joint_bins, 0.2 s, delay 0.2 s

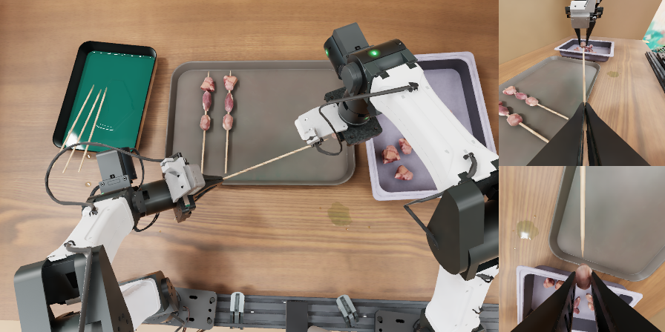R joints 27 119 102 -72 -2 -91, 356 -61 114, -1 5 -100, 88 47 2, 22. L joints 21 78 22 -17 69 71, 236 171 103, 43 -84 -33, -89 -46 0, 3. Camera 32 53 880, 29 7 -95, 11 -99 -4

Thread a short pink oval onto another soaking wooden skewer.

132 129 130 127 129 134 30 128 128 128 128 128 128 0
